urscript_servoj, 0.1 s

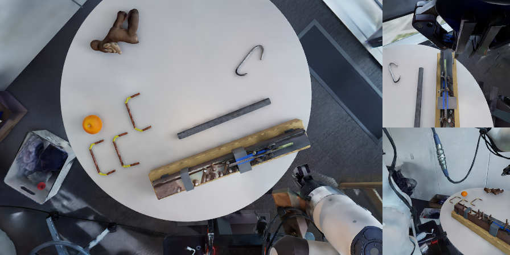R joints -11 -4 4 -126 -2 123 64, 517 -61 347, 1 -3 -100, -94 -34 0, 24. Camera 757 231 1100, -13 1 -99, 1 -100 -1
servoj([-0.1894, -0.0776, 0.0778, -2.2059, -0.0343, 2.1480, 1.1245])
rq_move(184)

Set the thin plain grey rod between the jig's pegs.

servoj([-0.1888, -0.0832, 0.0720, -2.2041, -0.0017, 2.1289, 1.0765])
rq_move(186)
